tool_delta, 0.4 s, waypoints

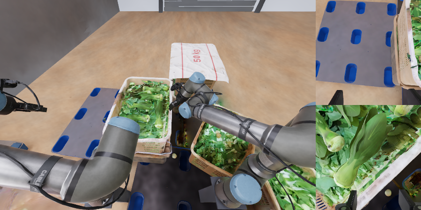R 89 699 552, -38 92 9, 72 24 65, 61. L -591 442 351, 0 88 48, 100 2 -3, 88. Camera 1452, -2 77 64, 100 3 0

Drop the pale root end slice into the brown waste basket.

R444586544537507457505 L500500500
